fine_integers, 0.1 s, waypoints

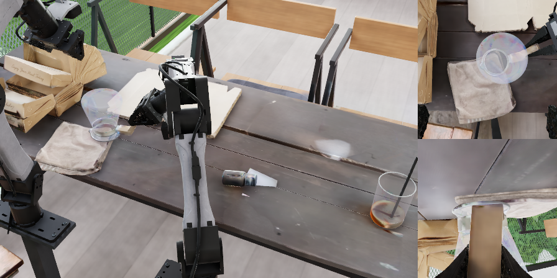R 379 170 74, -31 74 -60, -95 -31 11, 22. L 280 278 312, 48 1 -88, 0 -100 -1, 94. Camera -534 -495 877, 71 33 -62, 43 -90 0
37905,16975,7357,-19594,15038,10706,2189,27998,27806,31241,-30376,62,-7745,9400

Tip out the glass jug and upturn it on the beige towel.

38417,15889,6957,-19795,15139,10436,0,27993,27800,31247,-30379,64,-7749,9400
